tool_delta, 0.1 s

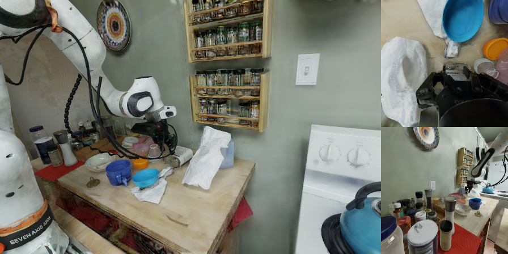R -140 406 793, 14 99 9, -78 5 62, 57. Camera 512, -3 35 94, 100 9 0

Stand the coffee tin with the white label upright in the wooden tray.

R498495506500500498499
